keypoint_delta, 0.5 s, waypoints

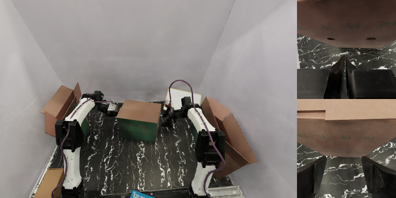R 110 690 491, -89 42 14, 17 3 98, 76. L -212 712 540, 84 55 1, -15 25 -96, 0. Camera 867, 1 71 71, 100 -1 0

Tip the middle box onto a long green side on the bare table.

R501507500499496492499500501 L506492495508486495508486495
